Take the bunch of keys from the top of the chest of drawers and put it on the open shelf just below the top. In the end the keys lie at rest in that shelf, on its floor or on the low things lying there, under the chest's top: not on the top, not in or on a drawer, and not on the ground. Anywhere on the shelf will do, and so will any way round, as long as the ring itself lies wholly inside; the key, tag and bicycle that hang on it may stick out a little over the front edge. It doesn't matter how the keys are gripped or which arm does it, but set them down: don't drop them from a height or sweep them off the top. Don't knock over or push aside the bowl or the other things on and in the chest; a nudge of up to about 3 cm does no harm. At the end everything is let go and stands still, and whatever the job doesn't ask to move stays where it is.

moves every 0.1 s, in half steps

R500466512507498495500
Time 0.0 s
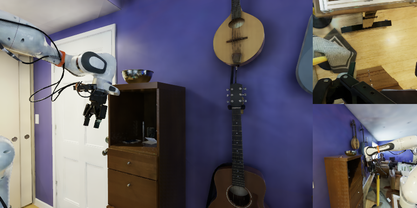C501 R427532441481596482424497565087e361459365

R498432527513496490500
R496384545522494483500
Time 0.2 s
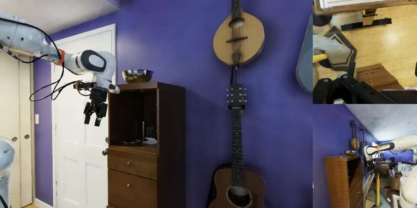C501 R427531442482597483424497565087e361459365

R493350555530492480500
R488330560533490477500
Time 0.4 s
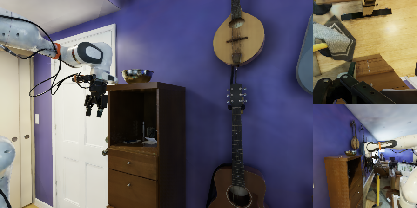C501 R428519448490599492422497562087e359460363

R484324557533490477500
R484328559533490477500
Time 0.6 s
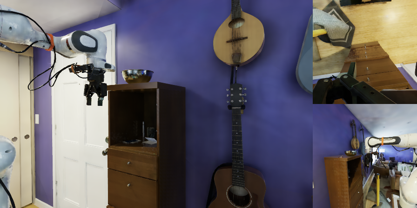C501 R428506453497600501420498560087e358461360

R486332562533490477500
R491338568537488477500
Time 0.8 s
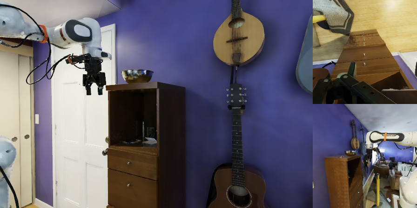C501 R427496456502600507418498558087e357461359

R496342575541488474500
R501344585537488475500
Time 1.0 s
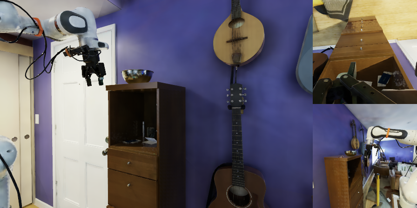C501 R426482462511598520417498555087e356461359

R504346590531488478500
R510352600528490482500
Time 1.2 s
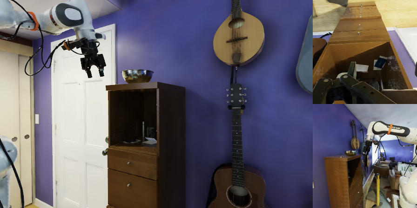C501 R426471467516595528415499553087e357461360

R517356613524490485500
R524378616520492487500
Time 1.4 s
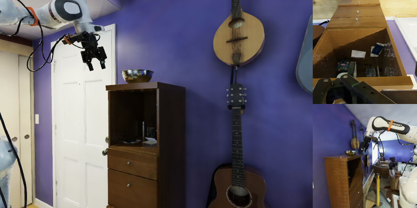C501 R426463472519592533414500551087e358460362

R526398616519492489500
R522432586513494492500
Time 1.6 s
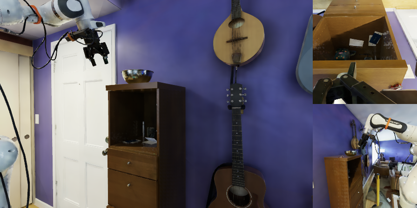C501 R428455479522590538413500550087e362459367

R516460556508496497500
R508476531
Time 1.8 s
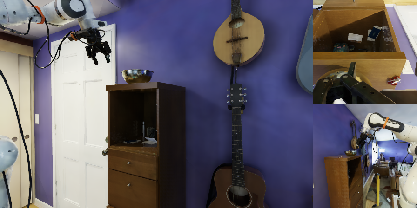C501 R429452484523589540413501549087e364458371

R504484518
R500486512
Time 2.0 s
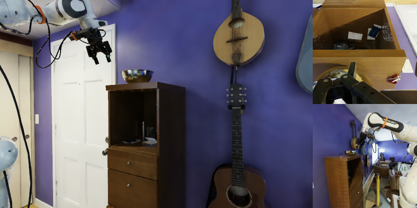C501 R430451485523589540413501549087e364458372

R499490510
R499494508
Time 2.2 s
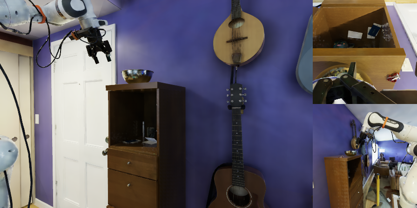C501 R430450485523588541413501549087e365458372

R499498506
R499500504
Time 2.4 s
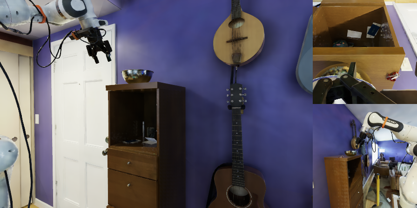C501 R430450486523588541412500548087e365458373

hold
hold
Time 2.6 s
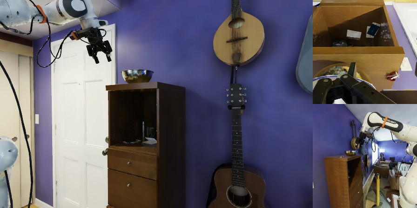C501 R430450486523588541412500548087e365458373

hold
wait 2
R499506524499494496500
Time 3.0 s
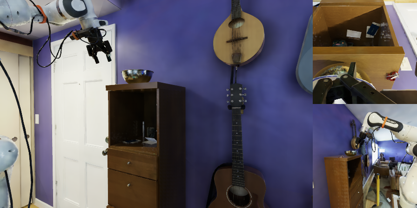C501 R429450486522588541412500548087e365458373

R499512549499488492500
R500522591498478486489
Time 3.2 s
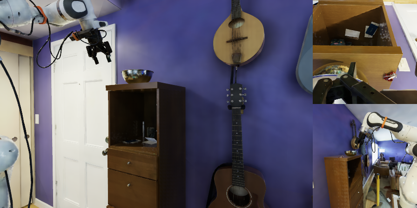C501 R428451489522588542411501545085e366458374

R507530622497470480489
R513540642497466476484
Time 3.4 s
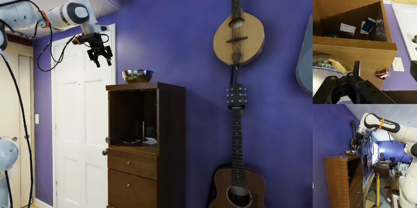C501 R427453498522588543408504538075e367457378

R520546649496464472493
R526550644496466472486
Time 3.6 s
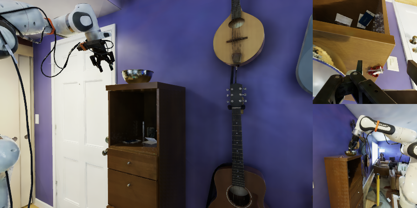C501 R428458509522587545405509529067e370457383

R527554636496468472493
R527548611497472476490
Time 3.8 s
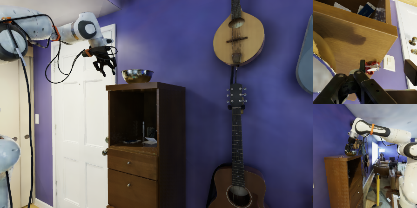C501 R429463519522586546403514521060e373458389

R526542589497478478500
R521520554498486482500
